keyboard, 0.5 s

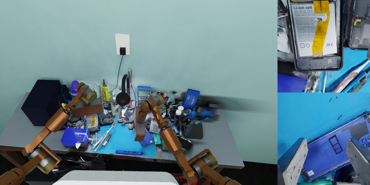R 5 877 512, -12 98 13, -3 -14 99, 36. L -261 871 602, -2 100 9, 97 0 25, 84. Camera 960, 1 73 68, 100 -2 0

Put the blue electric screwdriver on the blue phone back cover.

R> a20 f5 s47 k4 e3 j1
